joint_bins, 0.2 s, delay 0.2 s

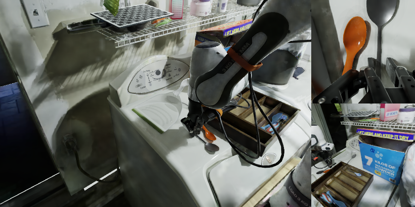R joints 3 -8 8 -161 0 153 13, 369 69 13, 0 0 -100, 3 100 0, 26. Camera -12 519 557, 67 -47 -58, -58 -82 0

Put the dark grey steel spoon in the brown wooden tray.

128 128 128 128 128 128 128 74
